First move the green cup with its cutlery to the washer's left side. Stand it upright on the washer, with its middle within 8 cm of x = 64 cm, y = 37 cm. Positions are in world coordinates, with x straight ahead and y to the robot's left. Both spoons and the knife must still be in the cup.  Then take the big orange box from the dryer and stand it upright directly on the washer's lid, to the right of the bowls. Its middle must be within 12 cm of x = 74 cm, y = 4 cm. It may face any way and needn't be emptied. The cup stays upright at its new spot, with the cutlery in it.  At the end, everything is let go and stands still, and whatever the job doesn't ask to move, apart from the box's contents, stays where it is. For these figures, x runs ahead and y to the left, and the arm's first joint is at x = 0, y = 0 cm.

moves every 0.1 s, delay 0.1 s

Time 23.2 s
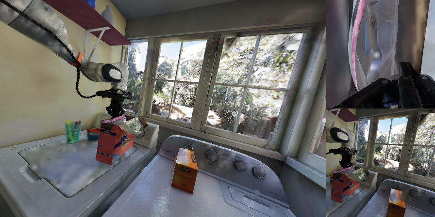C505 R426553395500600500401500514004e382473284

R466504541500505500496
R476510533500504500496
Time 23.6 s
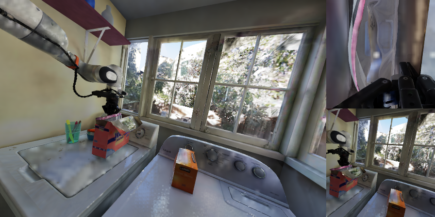C505 R414555406501600501402501518004e379478291

R496524512
R500521509
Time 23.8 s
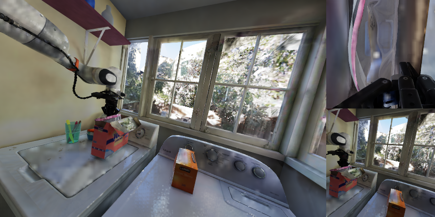C505 R412558408501600500402501519004e379480293

R502518508
R502511508
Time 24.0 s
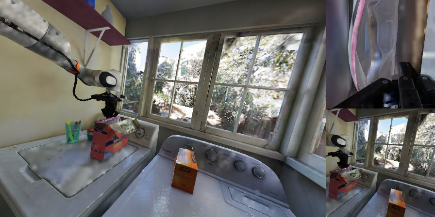C505 R412561408501600499402501519004e379481294

R501506507
R501503506
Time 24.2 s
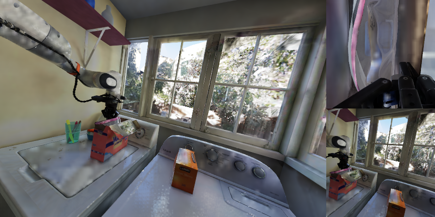C505 R412563408501600499402501519004e379482295

R501503506
R501503506
R501503506
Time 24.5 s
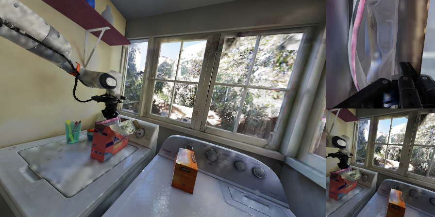C505 R412562409501600499402501519004e379482295

R501503505
R501502503
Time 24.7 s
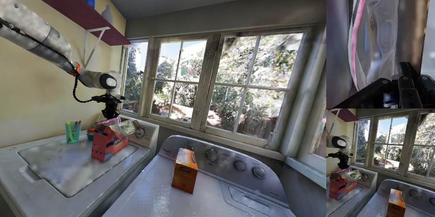C505 R412563409501600499402501519004e380482295

R501502503
R501502502500500501531
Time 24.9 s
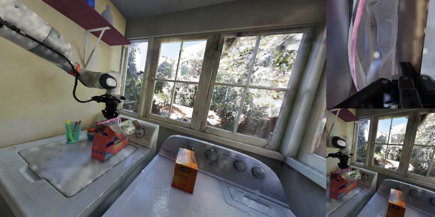C505 R412563409501600500402501519004e380482295

R500502502500500501531
R500502502500500501529
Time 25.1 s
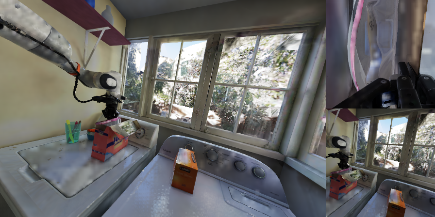C505 R413562410501600500402501519012e380482295

R498504500499500501519
R498501499499500501510
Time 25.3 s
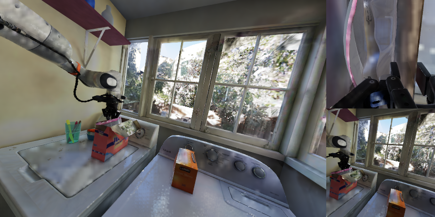C505 R413562410501600501402501519030e380482295

R499496498
R499481498
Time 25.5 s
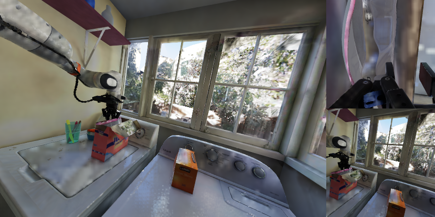C505 R413562411501600501402501519036e380483295

R499468497
R498454494498500501540
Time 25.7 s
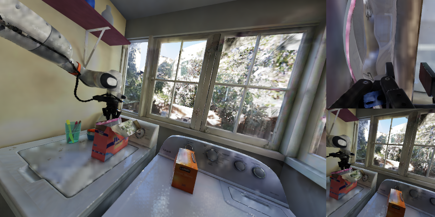C505 R413560412501600502402501519036e380483295

R497445492498500501540
R494442485498500501540
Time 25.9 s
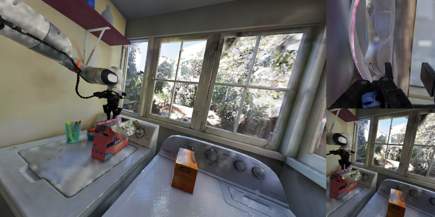C505 R413554412501600502402501519044e380483295

R491442478498500501540
R488449470497500501530
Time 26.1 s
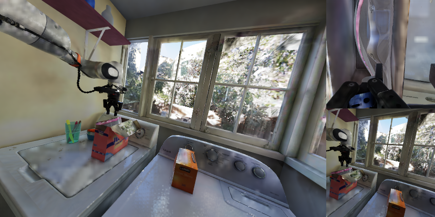C505 R413545411501600502402501519063e380482294

R485456465497500501521
R486469467497500501512
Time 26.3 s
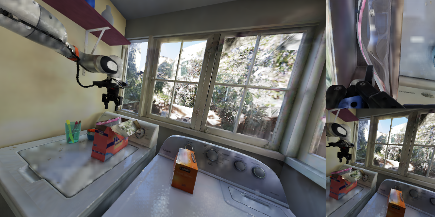C505 R412538409501600503402501519081e379480292

R488480470497500501500
R490491474496500501500
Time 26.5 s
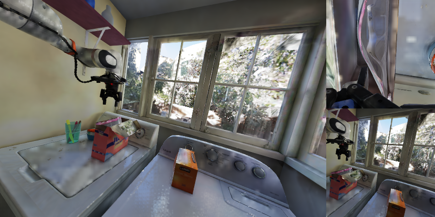C505 R411532407501600503402500519088e379477290

R492498478496500501500
R493501481496500501500
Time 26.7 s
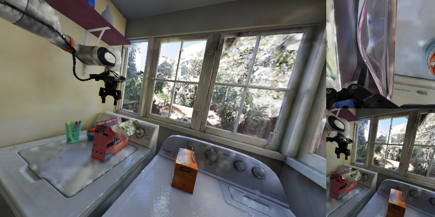C505 R410530405501600503402500520088e378476289

R494501483497500501500
R494500484497500501500
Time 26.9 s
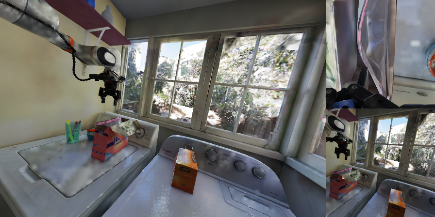C505 R410531405501600502402500520088e378476289

R494499484
R495498486
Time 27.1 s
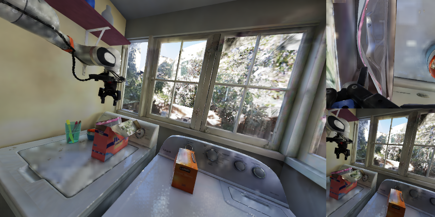C505 R410531404501600502402500520088e378475288

R496499489
R497500494
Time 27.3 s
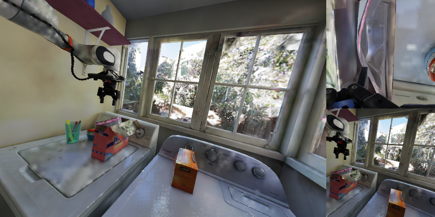C505 R409531402500600501402500520088e378474287

R498501498
R499502500
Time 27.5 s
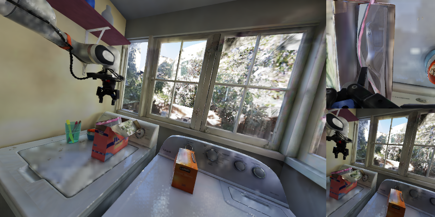C505 R409530401500600500402500520088e377473286

R500501502
R500501503
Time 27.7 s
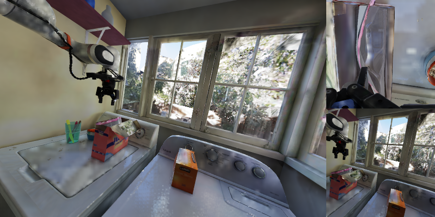C505 R408531400500600499402500520088e377473286

R501500503
R501500503
R501500503
R501500503
R501500503
R500500503
R500500503
R500500503
R500500503
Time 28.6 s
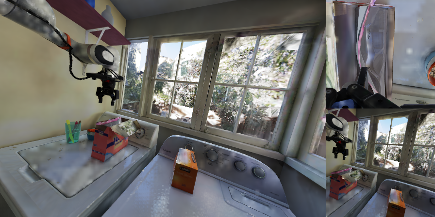C505 R409531400500600499402500520088e377473286

R500499503
R500500503
R500500503
R500501503
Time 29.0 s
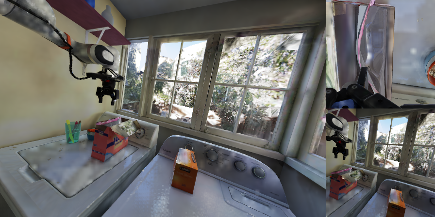C505 R409530400500600500402500520088e377473286

R500501502
R500501502
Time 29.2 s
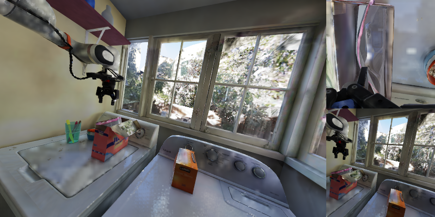C505 R408530401500600500402500520088e377473286

hold
hold
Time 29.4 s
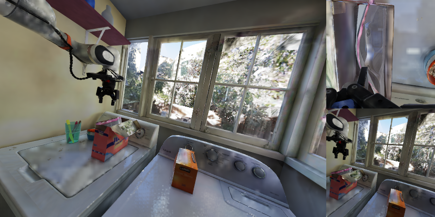C505 R408531401500600500402500520088e377473286

hold
hold
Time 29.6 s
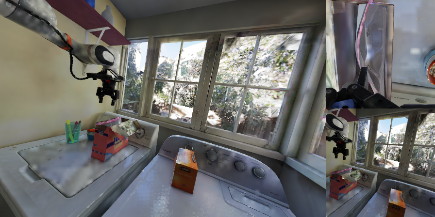C505 R408531401500600500402500520088e377473286

hold
hold
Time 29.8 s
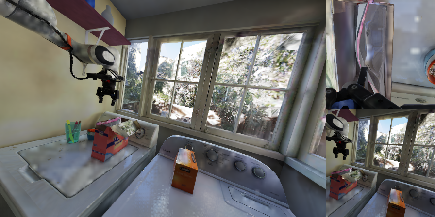C505 R409531401500600500402500520088e377473286

hold
hold
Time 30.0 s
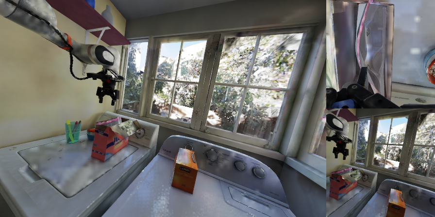C505 R409531401500600500402500520088e377473286

hold
hold
